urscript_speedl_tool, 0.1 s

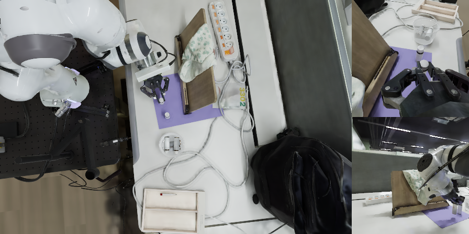R -69 990 201, 31 60 -74, -92 -1 -39, 22. Camera 1084, 0 99 12, 100 0 0

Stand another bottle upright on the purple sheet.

speedl(in_tool([-0.019, -0.001, 0.015, 0.00, 0.00, 0.00]), a=5)
rq_move(255)
